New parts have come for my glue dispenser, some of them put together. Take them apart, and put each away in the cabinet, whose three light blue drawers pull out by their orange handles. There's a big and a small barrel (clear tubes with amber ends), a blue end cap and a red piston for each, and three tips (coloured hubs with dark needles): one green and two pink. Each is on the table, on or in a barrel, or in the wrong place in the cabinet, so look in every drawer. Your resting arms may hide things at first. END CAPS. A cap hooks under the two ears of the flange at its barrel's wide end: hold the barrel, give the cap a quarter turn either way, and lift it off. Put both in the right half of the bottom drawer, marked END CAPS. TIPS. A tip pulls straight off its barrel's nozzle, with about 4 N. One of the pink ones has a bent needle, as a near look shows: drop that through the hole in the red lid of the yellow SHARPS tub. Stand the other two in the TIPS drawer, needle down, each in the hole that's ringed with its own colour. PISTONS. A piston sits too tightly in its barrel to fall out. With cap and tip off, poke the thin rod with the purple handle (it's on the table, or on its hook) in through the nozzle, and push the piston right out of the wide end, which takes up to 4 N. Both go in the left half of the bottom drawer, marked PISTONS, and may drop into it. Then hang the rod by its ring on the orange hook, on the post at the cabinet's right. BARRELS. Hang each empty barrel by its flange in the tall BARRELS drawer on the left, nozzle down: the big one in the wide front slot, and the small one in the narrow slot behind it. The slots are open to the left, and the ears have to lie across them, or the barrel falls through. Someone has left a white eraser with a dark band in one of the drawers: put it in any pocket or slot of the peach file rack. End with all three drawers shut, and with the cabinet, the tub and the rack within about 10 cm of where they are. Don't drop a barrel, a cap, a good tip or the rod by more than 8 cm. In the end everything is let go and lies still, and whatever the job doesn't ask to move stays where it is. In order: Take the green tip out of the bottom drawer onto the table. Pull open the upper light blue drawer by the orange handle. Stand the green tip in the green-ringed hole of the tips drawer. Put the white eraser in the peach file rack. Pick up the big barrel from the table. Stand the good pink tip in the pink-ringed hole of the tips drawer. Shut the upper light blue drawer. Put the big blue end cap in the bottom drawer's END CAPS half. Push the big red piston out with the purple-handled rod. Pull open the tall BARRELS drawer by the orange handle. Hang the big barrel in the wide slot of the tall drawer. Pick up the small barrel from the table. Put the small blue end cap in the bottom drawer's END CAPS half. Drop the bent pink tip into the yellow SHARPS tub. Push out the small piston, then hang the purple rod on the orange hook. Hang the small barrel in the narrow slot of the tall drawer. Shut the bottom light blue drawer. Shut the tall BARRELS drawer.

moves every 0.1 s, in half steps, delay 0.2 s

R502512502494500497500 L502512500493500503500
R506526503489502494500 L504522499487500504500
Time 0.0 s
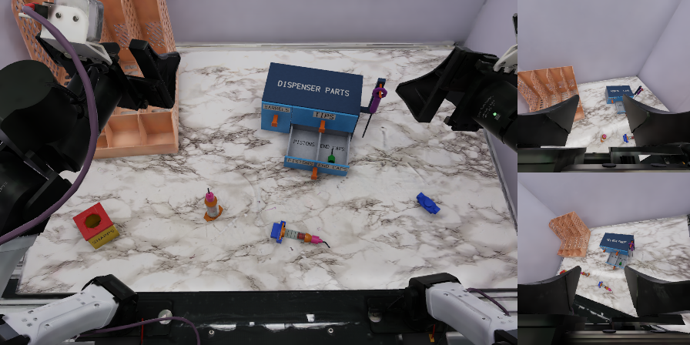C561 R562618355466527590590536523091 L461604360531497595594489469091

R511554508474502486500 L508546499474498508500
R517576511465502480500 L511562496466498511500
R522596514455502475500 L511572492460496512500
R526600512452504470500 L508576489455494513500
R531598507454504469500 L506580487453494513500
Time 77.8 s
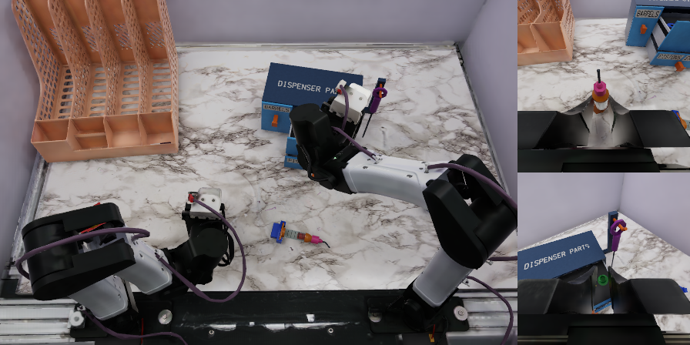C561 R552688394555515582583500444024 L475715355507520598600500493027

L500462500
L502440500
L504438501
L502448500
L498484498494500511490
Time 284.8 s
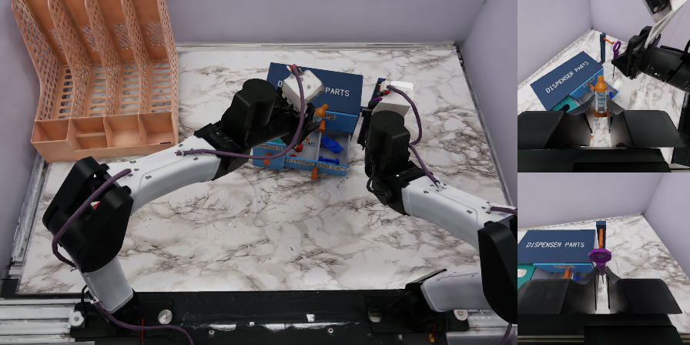C561 R565687395518521596598498482014 L530676382580528553556501417020

R502490514
R499490518
R499488522
R496482526506496503490
R494476525508496503490
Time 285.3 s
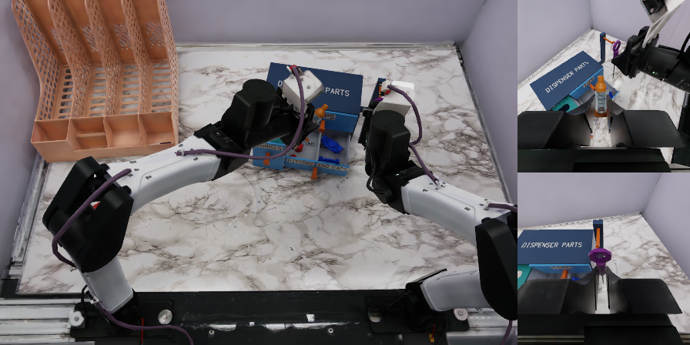C561 R566689395519522596598498481014 L530676382580528553556501417020

R492472523508496503490
R493472521508496503490
R493472521508496503490
R493472519507496505490
R493472519507496505490
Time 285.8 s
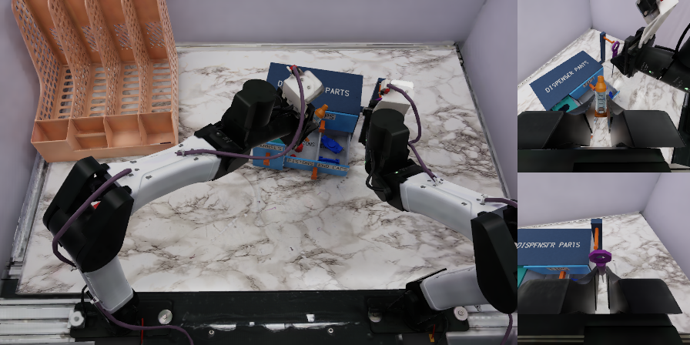C561 R567690396520522595598497480015 L530676382580528553556501417020

R493472519507496505490
R491474517507496505490
R492476511508496503490
R493480507508498503490
R495488503
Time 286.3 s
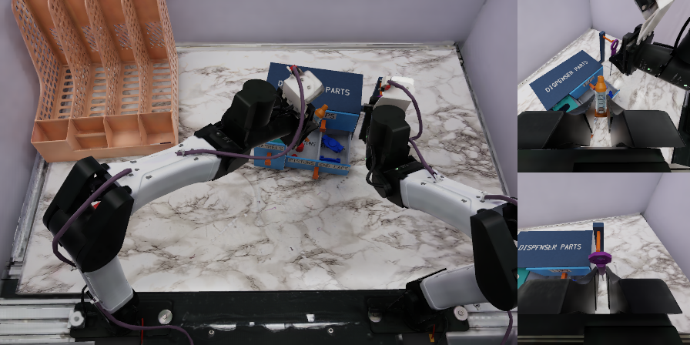C561 R567688398519522596598498481015 L530676382580528553556501417020

R499504496
R501510492
R501510492
R501510492
R499510494
R501510494
R501510494
R503510494
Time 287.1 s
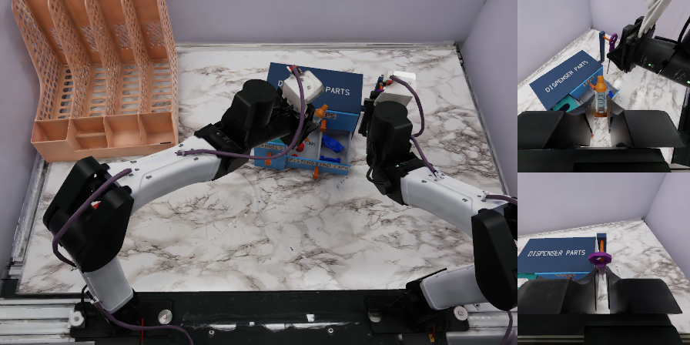C561 R566685400518518597598500482015 L530676382580528553556501417020

R503510494
R503508494
R503506496
R502504498
hold
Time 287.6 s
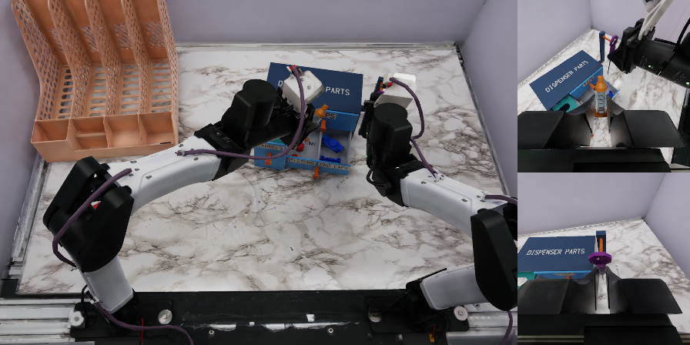C561 R566686399518518597598500482015 L530676382580528553556501417020

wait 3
R501502496
R501502494
R499500492
R500496490
R500494490
R498494490
R495498493
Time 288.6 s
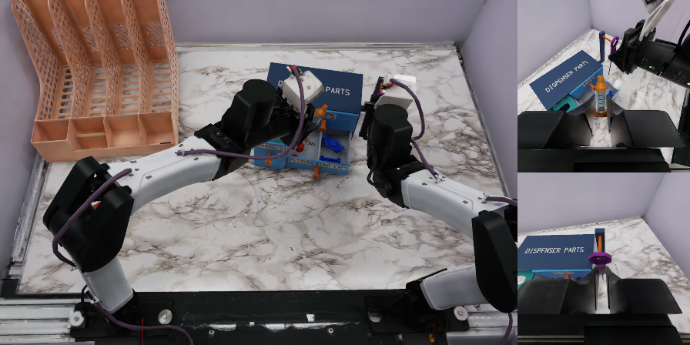C561 R567686398518519596598500482015 L530676382580528553556501417020

R495500495
R496500497
R496500497
R496500497
R496498497
hold
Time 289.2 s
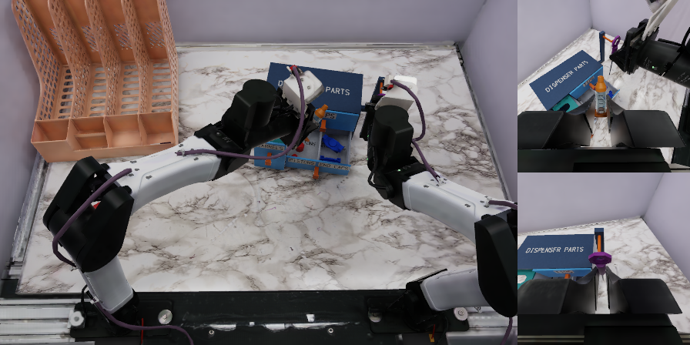C561 R567686397518519596598499482015 L530676382580528553556501417020

hold
hold
hold
hold
hold
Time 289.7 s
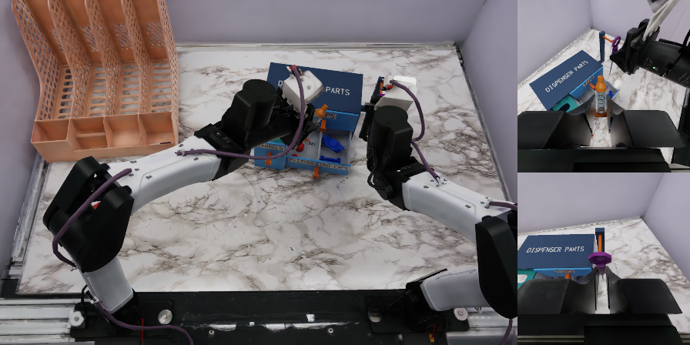C561 R566686397518519596598499482015 L530676382580528553556501417020

hold
hold
R498500502
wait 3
R499500504
R501500508
R502500512
R503500519
R503498521
R500496524
R500488526
R500484524
R501482522
R501482520
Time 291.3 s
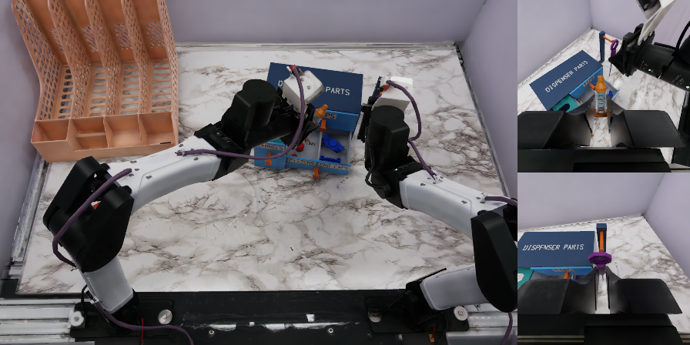C561 R566688398518521596598498482015 L530676382580528553556501417020

R499482518
R499482518
R499482518
R499484516
R498488512
R497494506
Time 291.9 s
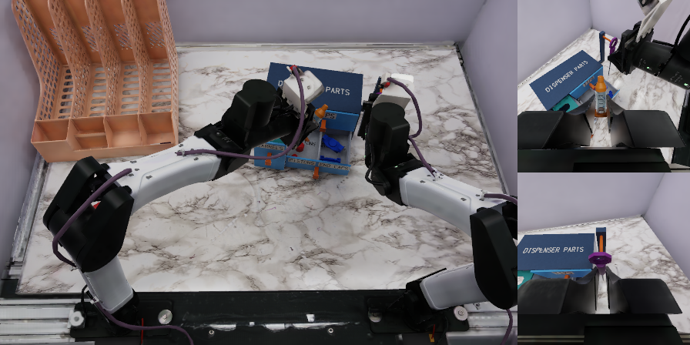C561 R566687399519520596598499481014 L530676382580528553556501417020

hold
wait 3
R502500502
R503500505
R504502513
R505504517
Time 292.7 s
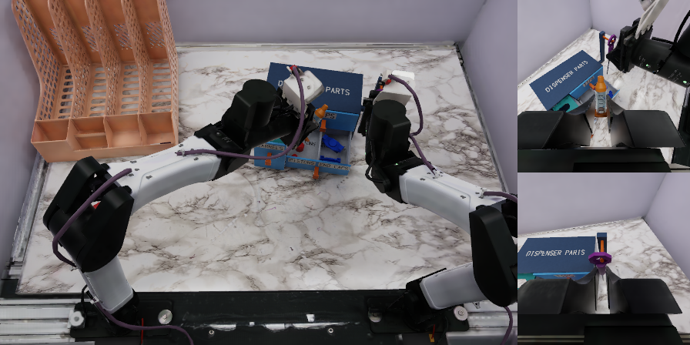C561 R566686401518519596598500482014 L530676382580528553556501417020

R506504515
R504504513
R504504513
R504502515
R504504511
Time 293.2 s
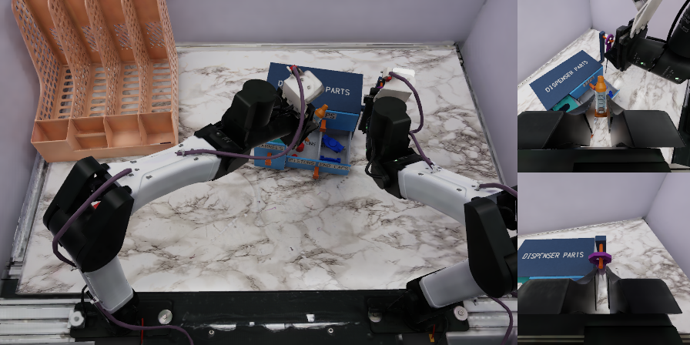C561 R567686403518519596598500482014 L530676382580528553556501417020

R503506509
R501504504
hold
hold
hold
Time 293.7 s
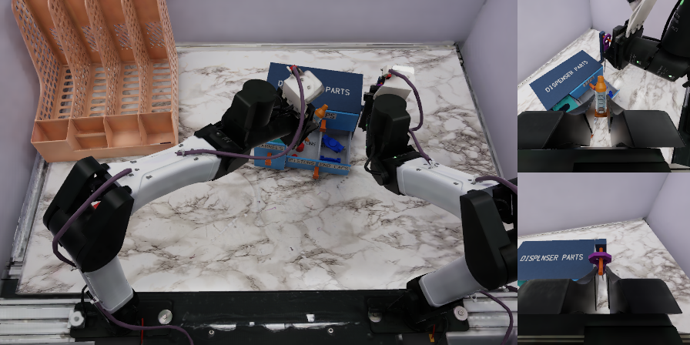C561 R567687405518519597598500482015 L530676382580528553556501417020

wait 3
R500504498
R500504498
R500506498
R500506498498500500514
R500506498498500500514
R500506498498500500513
R500506498
R500506498
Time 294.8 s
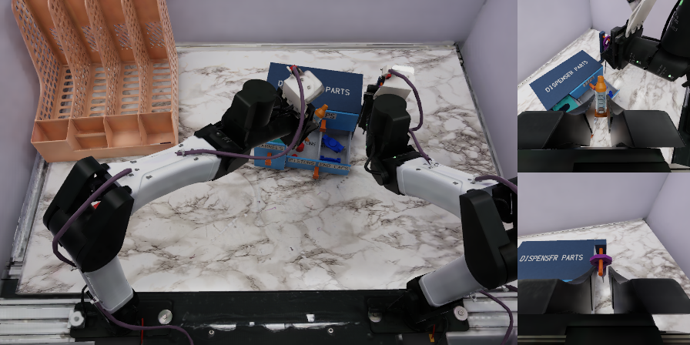C561 R567687405518519597598500482026 L530676382580528553556501417020

R500506498
R500506498
R499504492
R497502483
R494500471
R492498458
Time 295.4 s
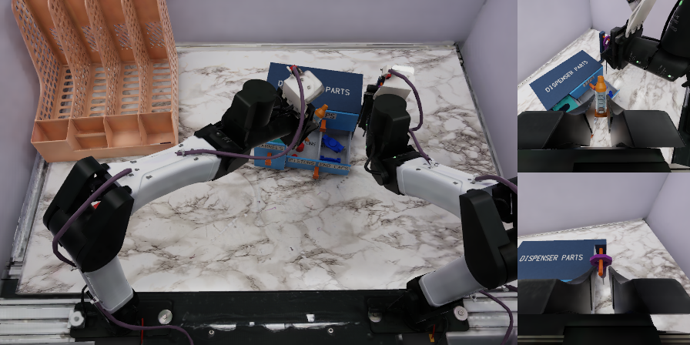C561 R567687405518519597598500482027 L530676382580528553556501417020

R496496451
R494498450
R496502461
R497510465
R499514465494504499500
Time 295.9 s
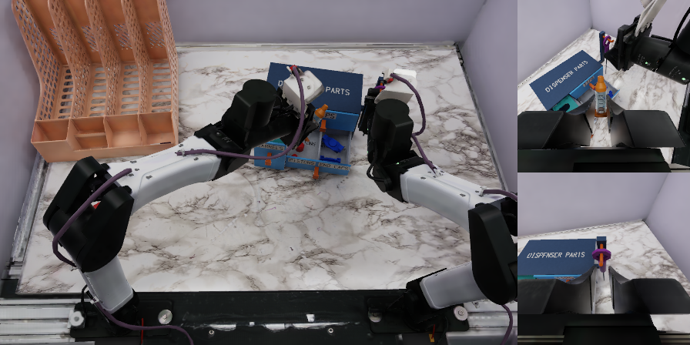C561 R566685401517517597599500483027 L530676382580528553556501417020

R498514463494504499500
R500510462
R500508464
R503510470
R502512476
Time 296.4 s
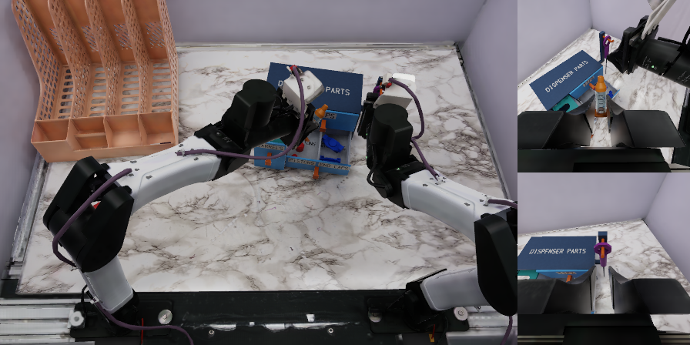C561 R566684398517518597599499483027 L530676382580528553556501417020

R503516480
R501516480
R501516480
R501516480
R502512484
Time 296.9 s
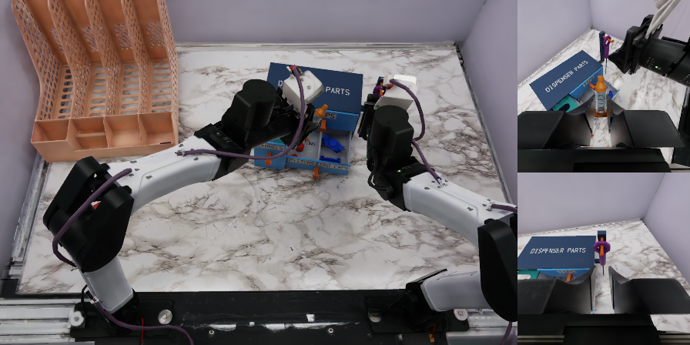C561 R566684397517518597598499482027 L530676382580528553556501417020

R501506492
hold
hold
hold
hold
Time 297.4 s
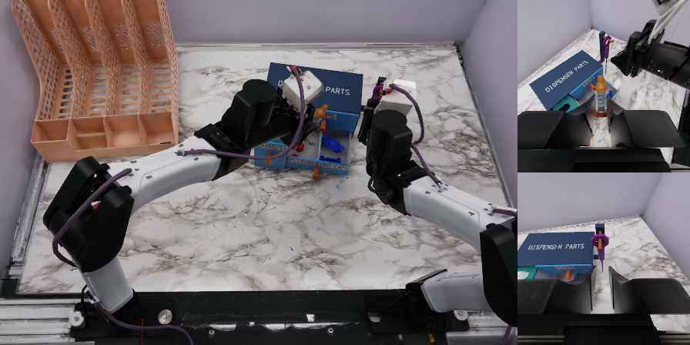C561 R566686395519520596598499481027 L530676382580528553556501417020

L498500500494496497490
L496502499490492496490
R493496483503498507515 L492502499479484491490
R484494463506496511515 L488502498468478487490
R471488441509494520511 L486504496464476486490
R463478429514494525500 L487504494462476486490
R459476425514494528500 L485498494464476486490
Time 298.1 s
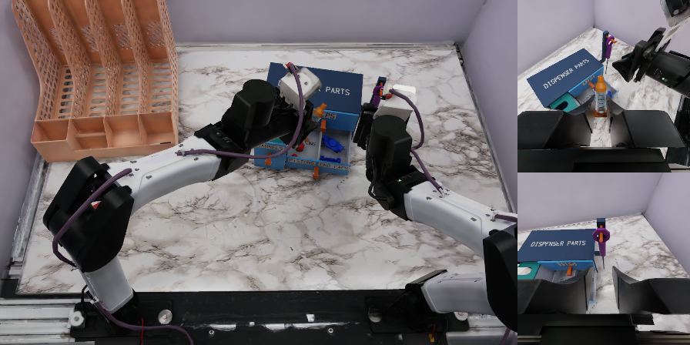C561 R564686391516519597599502483041 L529677382578529556560492420020

R474488449509498522500 L489492494474482488490
R471492453506500523500 L489486494476482488490
R463496454506500525500 L488480496476480488490
R447498441508496528500 L486478496474478486490
R440488442513496532500 L486474496472478483490
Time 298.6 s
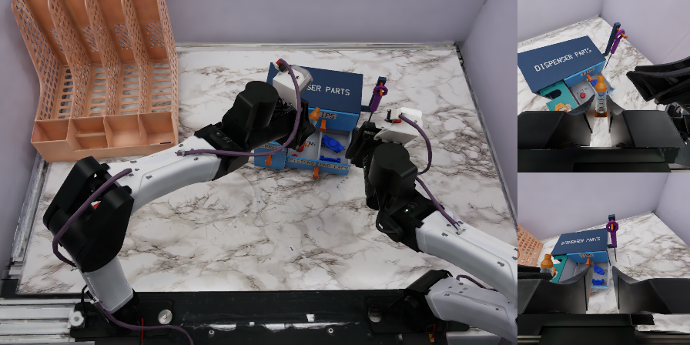C561 R556681379508512599598519490041 L528680382573535559568476431020

R441482450515500535500 L486468496471476481490
R442480458515502535500 L488462496473476482490
R436476468516502537500 L486458496471474481490
R433476475516502539500 L486452498471474479490
R440478484515502535500 L486450500475476480490
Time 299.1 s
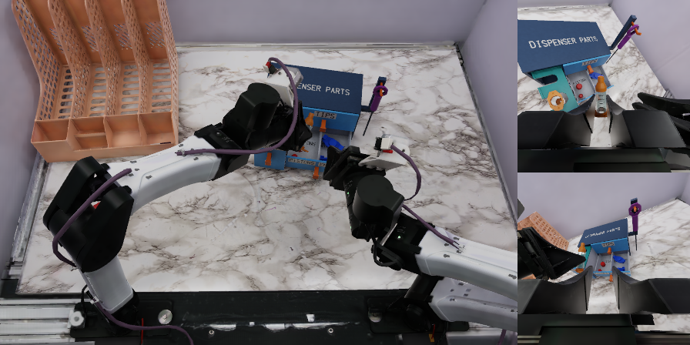C561 R542680367498506600593536499041 L526684382568543560574461445020

R436474492515502535500 L484452498473474480490
R439472499515500535500 L484452498473474480490
R443466501515500533500 L484450499477476480490
R448462506513500530500 L482448501473472480490
R452454507513500530500 L478450501469470479490
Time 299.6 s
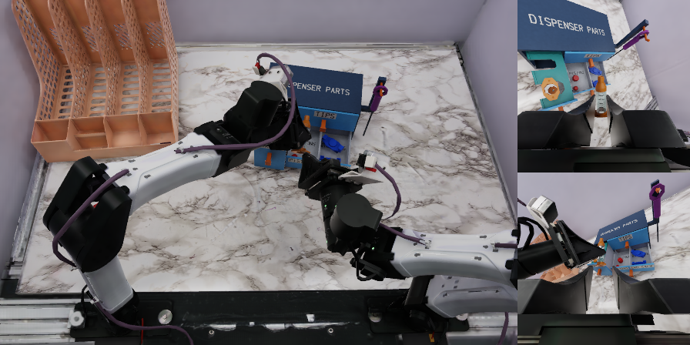C561 R529680363496499600587550504041 L525684381563549560576447463020

R464456509510500524500 L482448501477474480490
R475466506509498518500 L480452501475472480490
R485474506506498511500 L478456499471470479490
R487480506505498507500 L476454498465468478490
R487486506 L476450498463464476490
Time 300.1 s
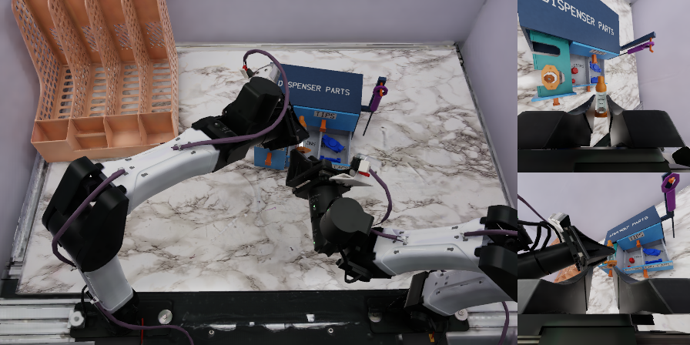C561 R524677363496494600580560507041 L523684381559555559575436484020

R487488506 L476454498461464476490
R487490506 L477460494459464475490
R491492505 L475462492457464477490
R494496501 L475464492457466477490
L477464490457466477490
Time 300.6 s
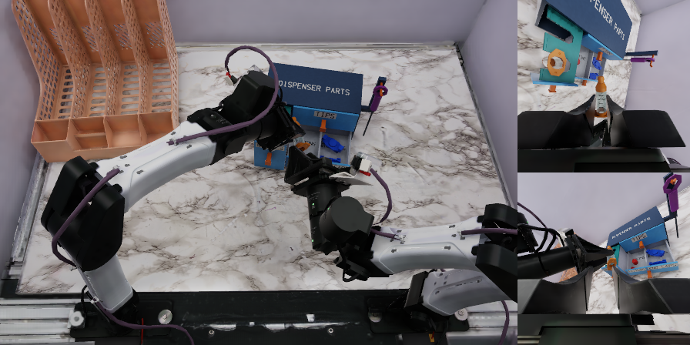C561 R523675364497492600578562507041 L520684382554562557569429513020

L480468489457468477490
L484472487463474480490
L488472488468478483490
L492474489478486486490
L496474489485492490490
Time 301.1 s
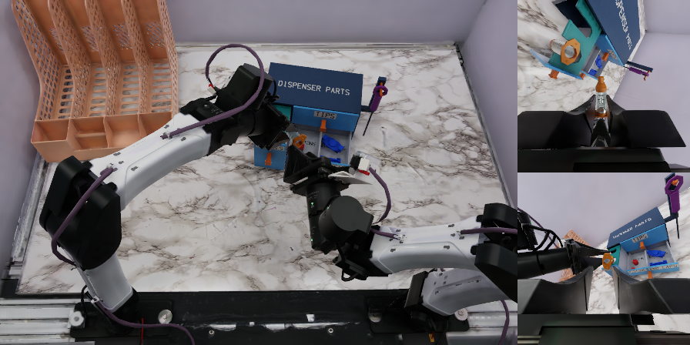C561 R523675364496492600579561508041 L516683382550569552556428541020

L495474491491496493490
L495474493495498495490
L495474495
L495472495
L497474495
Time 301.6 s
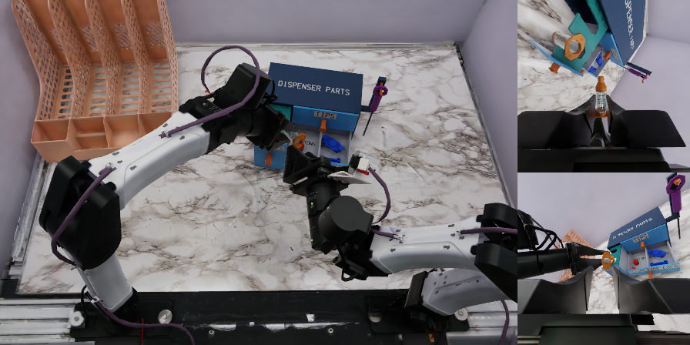C561 R522675364496492600579561508041 L516683381550571549552429549020

L499478496
L499484496
L497488495
L498488498
L500490500
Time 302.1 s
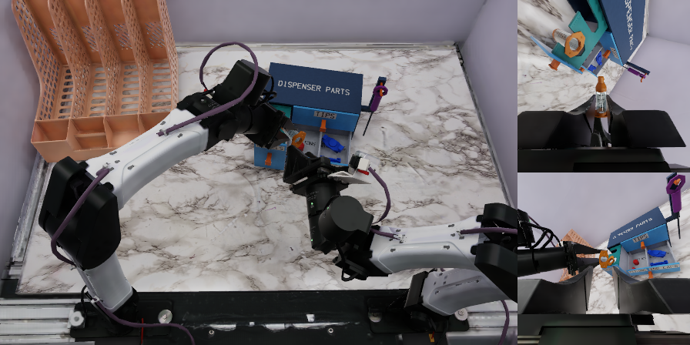C561 R522675364496492600579561508041 L516681381551572548551430551020

L502496502
hold
L502502502
L502502502
hold
L502502502
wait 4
R500498510 L502504502
R499498518
R498496526
R498500528
